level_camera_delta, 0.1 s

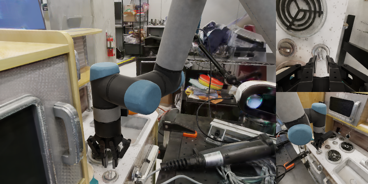R -86 421 507, 0 100 0, 99 0 -16, 21. Camera 483, 0 36 93, 100 0 0

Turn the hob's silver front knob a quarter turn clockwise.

R498507501500500500499
